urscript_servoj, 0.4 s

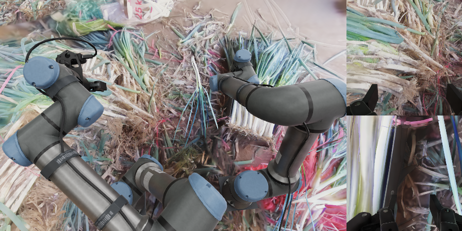R joints -84 -111 -110 -49 90 195, 563 -337 232, 1 0 -100, 16 99 0, 45. L joints -45 -55 -110 -84 71 40, 377 334 608, 47 1 -88, 1 -100 -1, 87. Camera -100 44 1232, 47 -3 -88, -9 -100 -1
servoj([-1.4595, -1.9341, -1.9170, -0.8579, 1.5675, 3.4006]) # right
rq_move(125) # right
servoj([-0.7855, -0.9535, -1.9200, -1.4708, 1.2414, 0.6976]) # left
rq_move(1) # left

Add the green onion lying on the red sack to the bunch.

servoj([-1.6198, -1.7375, -2.1435, -0.8303, 1.5676, 3.3358]) # right
rq_move(127) # right
rq_move(0) # left
